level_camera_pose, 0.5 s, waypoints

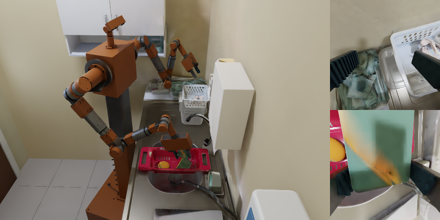R 107 1055 1066, 36 93 0, 90 -35 -27, 71. L 247 878 1778, 55 81 -19, -34 0 -94, 88. Camera 1306, 0 56 83, 100 0 0
R527764516536593500590465473071 L562720694555581481466500406088

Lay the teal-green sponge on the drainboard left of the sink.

R510765564530595513594469511030
